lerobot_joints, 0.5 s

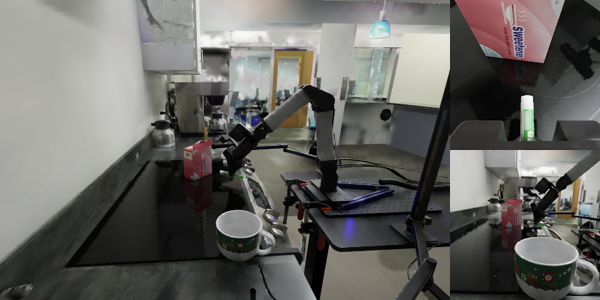R joints -11 100 58 -9 18 19, 395 -119 46, 53 -43 -73, -61 -79 2, 15. Camera 500 814 441, -7 -95 -29, -100 8 0
{"j1.pos": -11.2, "j2.pos": 100.1, "j3.pos": 58.4, "j4.pos": -8.5, "j5.pos": 18.4, "j6.pos": 19.1, "grip.pos": 20}

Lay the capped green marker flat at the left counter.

{"j1.pos": 1.5, "j2.pos": 93.9, "j3.pos": 62.6, "j4.pos": -23.2, "j5.pos": 24.3, "j6.pos": 26.9, "grip.pos": 0}
